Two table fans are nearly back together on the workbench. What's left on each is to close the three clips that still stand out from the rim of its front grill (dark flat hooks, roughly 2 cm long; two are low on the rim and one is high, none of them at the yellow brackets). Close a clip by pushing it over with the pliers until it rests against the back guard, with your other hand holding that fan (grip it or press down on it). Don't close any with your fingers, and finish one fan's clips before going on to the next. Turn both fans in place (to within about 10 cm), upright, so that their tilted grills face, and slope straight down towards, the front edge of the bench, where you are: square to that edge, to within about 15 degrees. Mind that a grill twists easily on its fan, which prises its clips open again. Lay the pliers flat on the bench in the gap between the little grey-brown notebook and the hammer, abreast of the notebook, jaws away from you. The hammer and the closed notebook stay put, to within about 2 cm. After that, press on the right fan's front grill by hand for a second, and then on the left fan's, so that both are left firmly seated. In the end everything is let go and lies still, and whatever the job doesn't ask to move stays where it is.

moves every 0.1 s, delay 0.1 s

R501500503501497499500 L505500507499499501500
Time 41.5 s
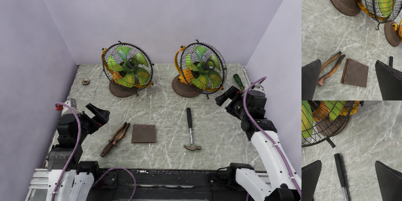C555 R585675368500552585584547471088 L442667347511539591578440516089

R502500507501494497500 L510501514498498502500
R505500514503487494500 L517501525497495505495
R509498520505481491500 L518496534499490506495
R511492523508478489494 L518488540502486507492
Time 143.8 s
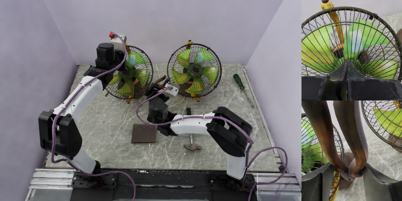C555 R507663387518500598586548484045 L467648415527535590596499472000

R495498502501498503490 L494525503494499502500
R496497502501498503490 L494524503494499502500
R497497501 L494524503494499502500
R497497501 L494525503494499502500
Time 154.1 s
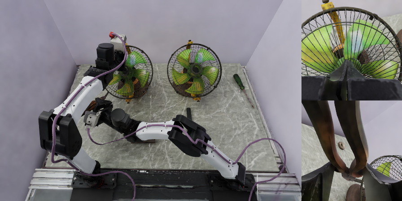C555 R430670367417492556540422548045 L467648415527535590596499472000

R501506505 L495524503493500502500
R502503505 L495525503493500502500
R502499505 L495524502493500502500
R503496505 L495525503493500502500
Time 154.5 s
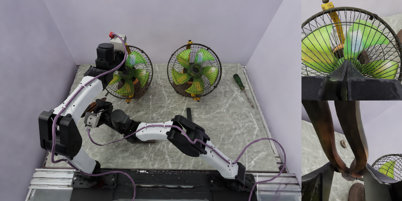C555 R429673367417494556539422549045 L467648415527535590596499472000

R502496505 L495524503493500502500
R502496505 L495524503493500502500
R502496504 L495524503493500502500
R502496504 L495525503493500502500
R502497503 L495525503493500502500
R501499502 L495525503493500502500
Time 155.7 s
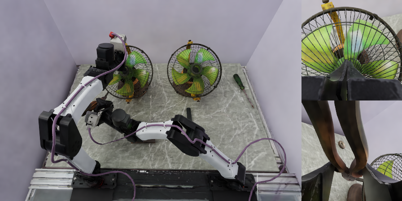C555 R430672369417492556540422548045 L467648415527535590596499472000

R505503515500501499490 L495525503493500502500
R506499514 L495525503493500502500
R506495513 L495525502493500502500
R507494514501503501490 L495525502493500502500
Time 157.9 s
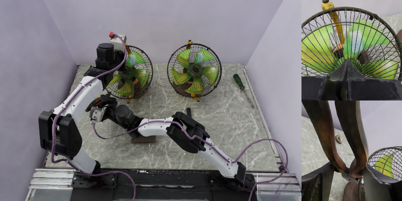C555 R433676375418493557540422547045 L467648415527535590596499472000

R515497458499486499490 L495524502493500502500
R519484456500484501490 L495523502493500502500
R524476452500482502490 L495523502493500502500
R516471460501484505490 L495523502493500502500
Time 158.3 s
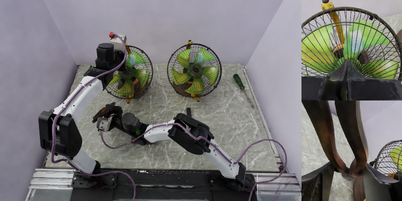C555 R440684366414500552531420551045 L467648415527535590596499472000

R516476460501486502490 L495522502493500502500
R519488460501487497490 L495522502492500502500
R528504456500488490490 L495521502492500502500
R520505462499489491490 L495521502492500502500
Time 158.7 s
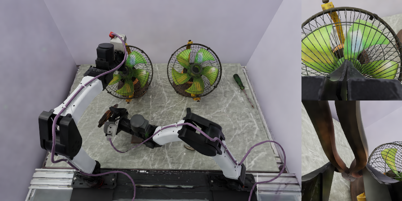C555 R447679358411499545527419552045 L467648415527535590596499472000

R521508464499490490490 L495520502492500502500
R524512464499490487490 L495519501492500502500
R533521460499490483490 L495518501491500502500
R524519466498491485490 L495518501491500502500
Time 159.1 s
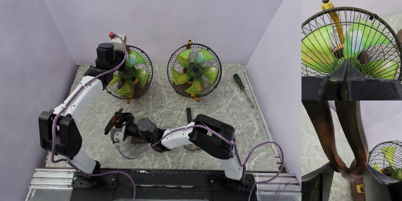C555 R455679350409506541518416551045 L467648415527535590596499472000

R525519467499491484490 L495516501491500502500
R528521468499490481490 L495514500491500502500
R532526469499491479490 L495513500492500502500
R536528471499490475490 L494510499491500502500
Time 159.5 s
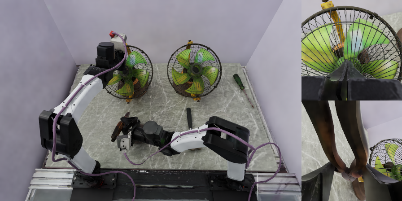C555 R463681344409516537505413550045 L467648415526537589596499472000

R538529473500490473490 L494507498491500502500
R541533476500490469490 L495502498490500502500
R543537481500490466490 L495498498491500502500
R542539487500491464490 L495492498492500502500
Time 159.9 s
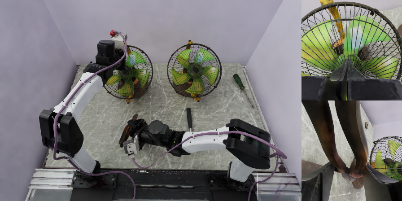C555 R472681340411530534487412545045 L467649414526543587596499472000

R542541490500491462490 L495487498493500502500
R542538497499492462490 L495480498494499502500
R540529502500493464490 L496473499495499501500
R539521504500493465490 L496465499497500501500
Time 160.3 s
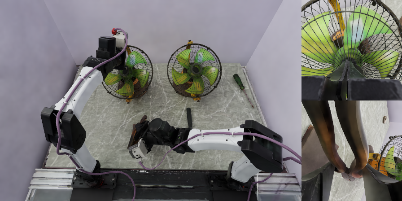C555 R481687339422554531459418540045 L466650412524554581596499473000

R540519504499493466490 L497458500499500500500
R542521503499493465490 L498453500501500499500
R546524504498493464490 L498452499502500499500
R549528503498494462490 L498461500503500499500
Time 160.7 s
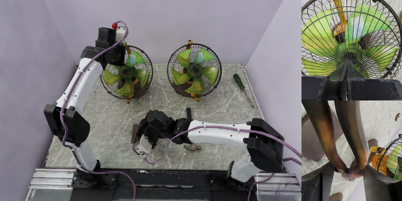C555 R488687344435570531439428533045 L465645411522562576596499473000

R551531502497494461490 L499470501504500498500
R553536500496494459490 L499476502506500498500
R556540498495493458490 L500476505507500498500
R560541496494493457490 L500472508510500497500
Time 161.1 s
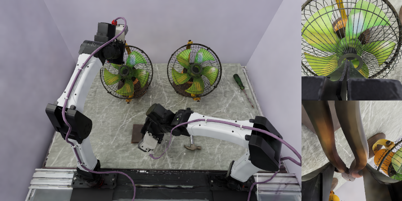C555 R496687348452582532422443526045 L465644409521566572596499473000

R563539494494493457490 L501470509510500497500
R564536493495493458490 L501471509510500497500
R566534492495493458490 L501474509510500497500
R562542490494494461490 L500485507506500498500
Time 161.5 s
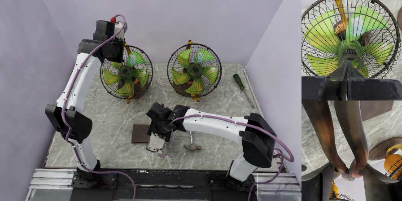C555 R506692350473591531408466519045 L465639410522563575596499473000

R557549490494495465490 L500494504503500499500
R548545488493497471490 L499496501
R544549485492499475490 L500497501
R539548484492501479490 L500498500
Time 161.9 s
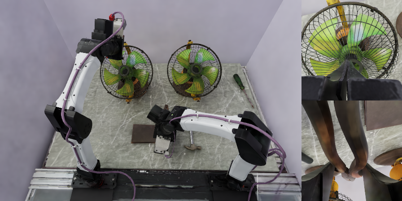C555 R513699351487594532402482513045 L465637412522560577596499473000

R535547485492502482490
R534542485492503483490
R534539485492503483490
R534536485492503484490
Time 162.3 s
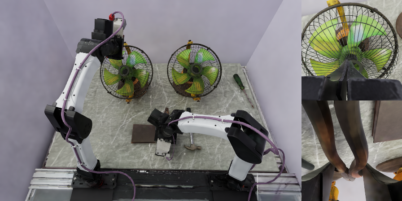C555 R514705351489594531402485512045 L465637412522559577596499473000

R535536484492503483490
R536536483491503483490
R537536483491503482490
R537535483491503483490
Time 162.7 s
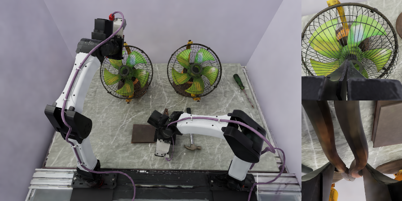C555 R513708352488594532402484511045 L465637412522559577596499473000

R537536482491503483490
R537533482491503482490
R537531482491503482490
R537528482491503482490
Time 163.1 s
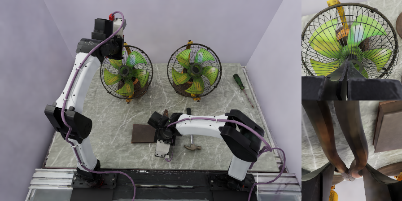C555 R513711352488594532402484511045 L465637412522559577596499473000

R537526482491503483490
R538525482491503483490
R538526481491503482490
R537524482491503483490
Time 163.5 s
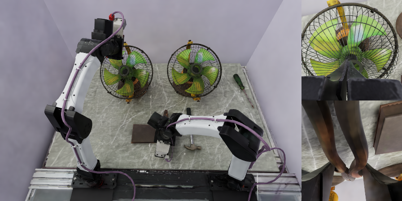C555 R514712352489594531402485511045 L465637412522559577596499473000

R533518484492503485490
R526509487494503489490
R520503490496502492490
R515501493497502494490
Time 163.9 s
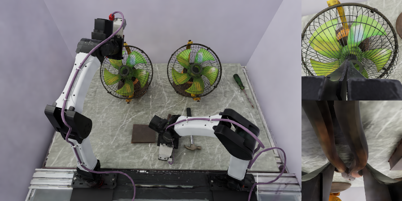C555 R519717349498596527401494513045 L465637412522559577596499473000

R511501494497501495490
R509500495498500496490
R505500497
R501499499
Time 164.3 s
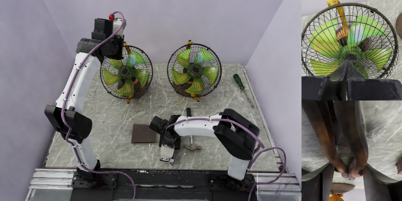C555 R522718347503597525401499515045 L465637412522559577596499473000

hold
hold
hold
R499499499500500500520
R499499499500500500520
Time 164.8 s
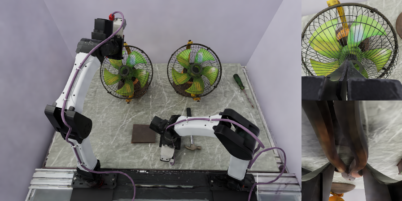C555 R522718347503597525401499515045 L465637412522559577596499473000

R499499499500500500519
R498499499
R497500499
R497500499
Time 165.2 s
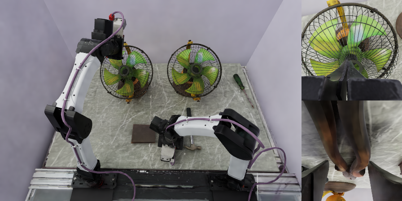C555 R523718347505597525401501515064 L465637412522559577596499473000

R497500499
R497489499
R497479499
R497457502500502503500
R498439504500503505500
R504438512502510508493
R511446519503515511493
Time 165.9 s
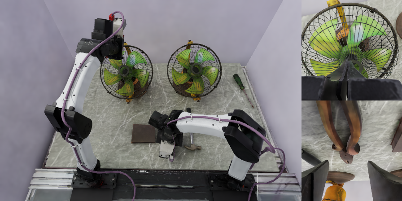C555 R520705349500596528401496516063 L465637412522559577596499473000

R517459523503520512489
R517465526503521513493
R512463529505521515489
R509459531506521517493
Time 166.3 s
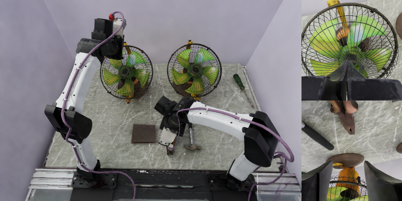C555 R526690357495594534407483533051 L465637412522559577596499473000

R509456534507521519490
R510455535507520520494
R511456538508520520489
R511456539508519521493
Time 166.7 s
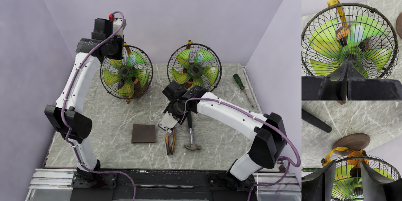C555 R531677368490589543420467550039 L465637412522559577596499473000

R510456541508519521489
R509455543509519523493
R509454546510518523489
R508457548510518524493
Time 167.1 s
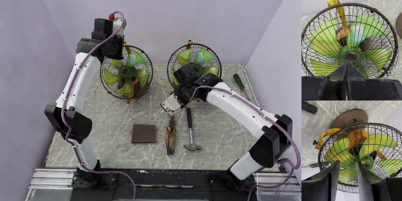C555 R538664379486583554439450561027 L465637412522559577596499473000

R508460550510517523489
R507464552510517523493
R506469553510517523490
R506471554510517523494
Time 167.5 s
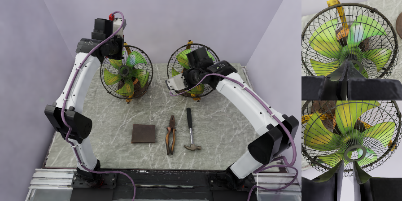C555 R545650392483574566462434565014 L465637412522559577596499473000

R506470554511517523493
R507468555512517523500
R504473548511514520493
R501479541510511517500
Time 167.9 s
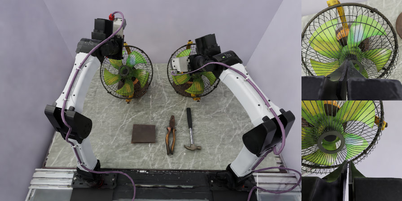C555 R552641404485564575487424563001 L465637412522559577596499473000

R496487529507506513500
R493493521505503509500
R492495517505501507500
R492496516504500505500
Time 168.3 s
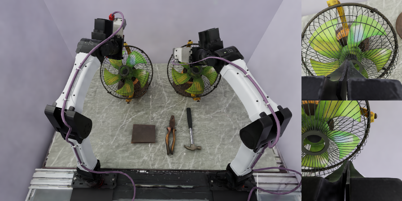C555 R553638409486560579498421561000 L465637412522559577596499473000

R492497515504500505500
R492497515504499504500
R494498513504499504500
R496497510504499503500
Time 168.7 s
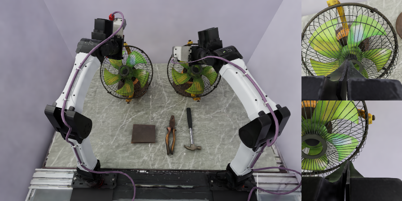C555 R552638411485559579500420560000 L465637412522559577596499473000

R498495506503500502500
R498496503
R499500500
hold
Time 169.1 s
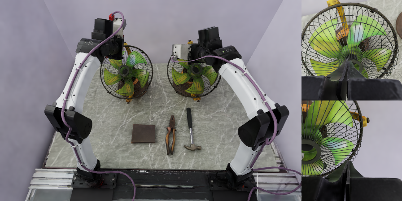C555 R552637413483556581502418557000 L465637412522559577596499473000

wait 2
R500508501
R500516503
R501527506
R501537508
R502532507
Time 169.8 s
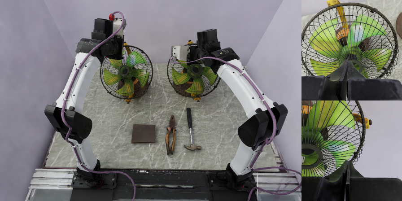C555 R551641415483557581502418558000 L465637412522559577596499473000

R503521507
R502514507
R502514506
R502517504500500499500
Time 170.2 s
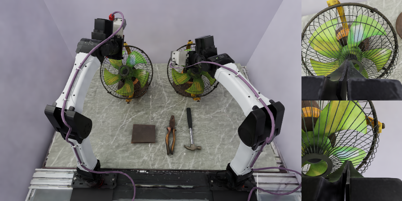C555 R552648417483557581502418558000 L465637412522559577596499473000

R502520502
R502520502497500498500
R502522500496500498500
R503526498494500497500
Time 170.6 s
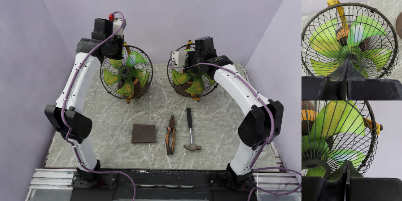C555 R551649418483554582503417555000 L465637412522559577596499473000

R503529498493500497500
R503532498492500496500
R503535498491500496500
R503536498491500496500
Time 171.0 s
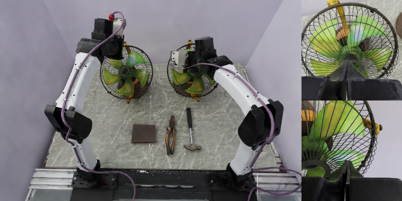C555 R551648419483553583504416555000 L465637412522559577596499473000

R503535498491500496500
R503536497491500496500
R503536497490500496500
R503536497490500496500
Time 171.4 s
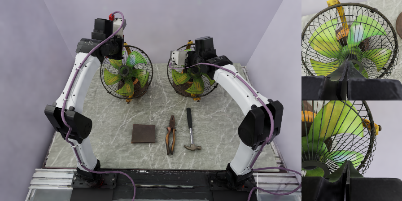C555 R551648419483553583504416554000 L465637412522559577596499473000

R503536497490500496500
R503535497490500496500
R503535496490500496500
R503536496490500496500
R503536496490500496500
R504535496490500496500
R504535496490500496500
R503535496490500496500
R503536496490500496500
R504535496490500496500 L500504502
R504535496490500496500 L500509504
R503535496490500496500 L501516506
R503536496490500496500 L501523509
R504535496490500496500 L501529512
R503535496490500496500 L501531514
R504528493491500496500 L501527514
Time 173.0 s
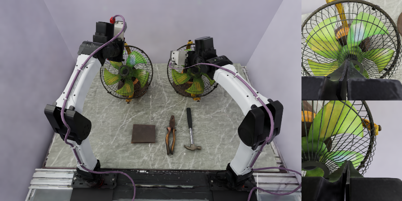C555 R551648419483553583504416554000 L465641412522560577596499473000

R504520489492500496500 L501523512
R505506483492500496514 L502517510
R505493476493500497505 L502516509
R506485472494500497505 L501515507
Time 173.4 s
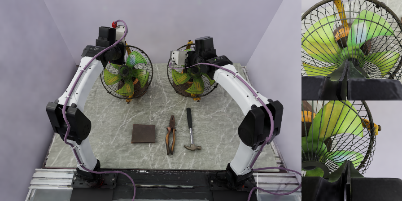C555 R551648419483553583504416555004 L465647415522560577596499474000

R507478462496500498506 L501517507
R509465456500500499513 L501519506499500500500
R508457452502500500509 L501520505
R509460446503500500520 L501526505496500501500
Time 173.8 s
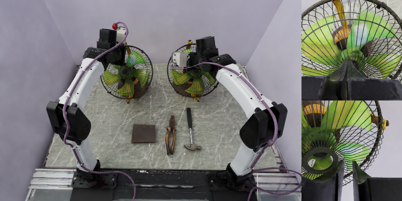C555 R552646412483559579502420560014 L465649416522559578596499474000

R512472444502501500519 L501531505495500501500
R513486451501501499514 L501533505494500501500
R513491457500502498520 L501533505493500501500
R511492463501502499520 L501533504493500502500
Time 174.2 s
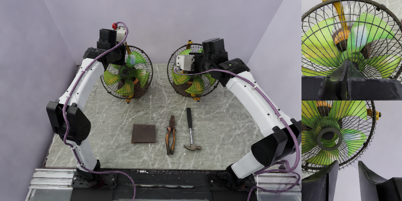C555 R553638399481556580502418558035 L465649416522558578596499474000

R510493466501502499514 L501533504493500502500
R509492468 L501533504493500502500
R509490473 L501533504493500502500
R509490477502502499510 L500533504493500502500
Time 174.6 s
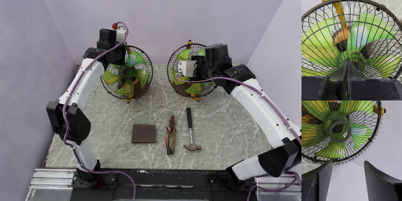C555 R554638391481557580502419558052 L465649416522558578596499474000

R509493479501502499510 L500533504493500501500
R508495480501502498507 L500532503493500502500
R508494481 L500532501492500502500
R508494481 L499532499491500502500
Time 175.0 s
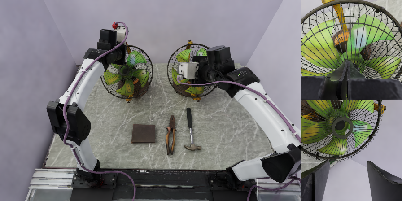C555 R555637387482557580502419558062 L466648417523556580596499473000

R508493482 L499532498491500502500
R508493484 L499532497490500502500
R507494487 L499532497490500502500
R506494489 L498532496490500502500
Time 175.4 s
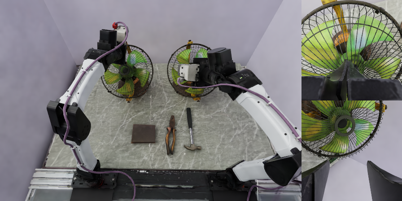C555 R555637385482557580502419558062 L466648418523555580596499473000

R506495490 L498532496490500502500
R506495490 L499532496490500502500
R506495490 L498532496490500503500
R505495491 L498532495489500503500
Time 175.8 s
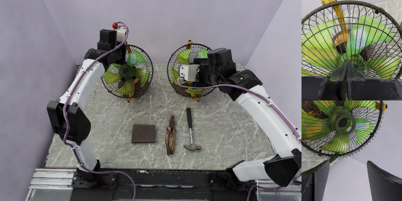C555 R555637384482557580502419558062 L466648418523555580596499473000

R504495494 L498532495489500503500
R502498498 L498532495489500503500
R501502501 L498532495489500503500
R499503502 L498532495489500503500
